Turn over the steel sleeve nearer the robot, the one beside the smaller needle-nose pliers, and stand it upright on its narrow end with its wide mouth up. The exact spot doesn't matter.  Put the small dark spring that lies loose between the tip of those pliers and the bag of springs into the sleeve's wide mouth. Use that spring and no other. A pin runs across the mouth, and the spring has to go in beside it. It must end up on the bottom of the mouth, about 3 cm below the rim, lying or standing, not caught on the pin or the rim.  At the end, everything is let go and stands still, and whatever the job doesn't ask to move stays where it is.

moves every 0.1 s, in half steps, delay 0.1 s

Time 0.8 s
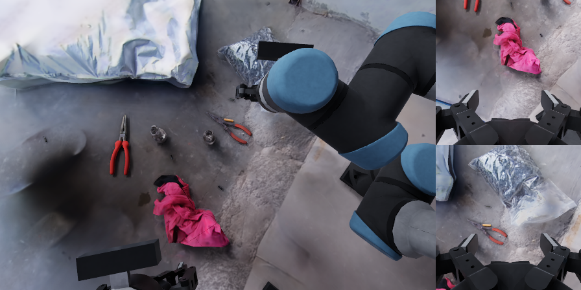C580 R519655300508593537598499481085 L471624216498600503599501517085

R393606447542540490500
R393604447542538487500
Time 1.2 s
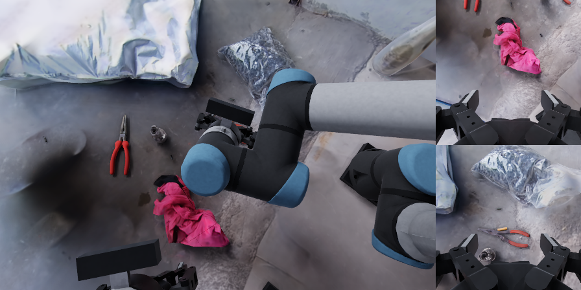C580 R499673291527579555590500457085 L471624216498600503599501517085

R401596450535538480500
R418580460530530482500
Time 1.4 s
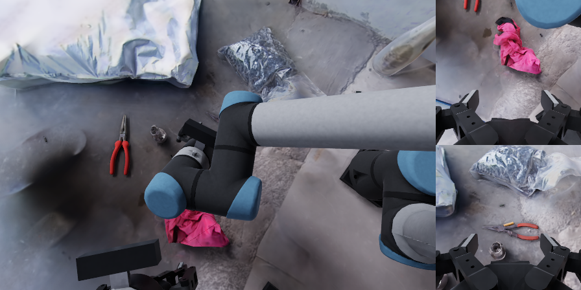C580 R493680287535573559586500449085 L471624216498600503599501517085

R430566465524526485500
R455546476515516490500
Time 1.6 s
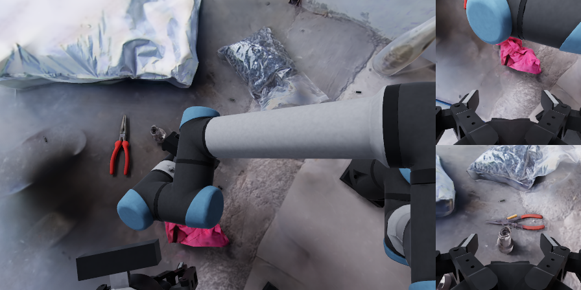C580 R485687284545565561581500441085 L471624216498600503599501517085

R469534482511512491500
R489516491505506496500
